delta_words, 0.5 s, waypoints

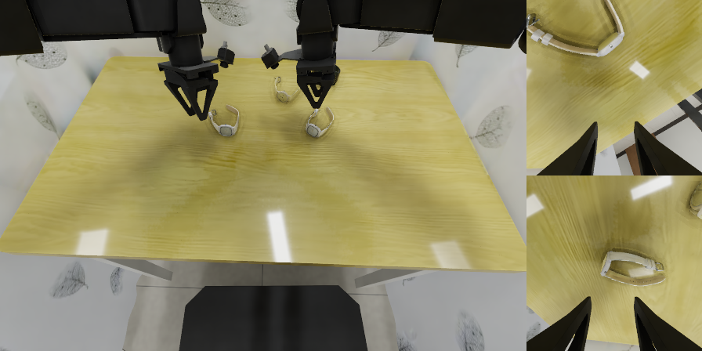R 113 349 398, 17 97 -20, 24 15 96, 42. L -137 341 349, 2 92 -40, 74 -28 -61, 36. Base. Camera 443, -1 86 51, 100 1 0

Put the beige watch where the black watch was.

R right 0 tipaway 0 open 1 L tipaway 0 open 1 B524495500
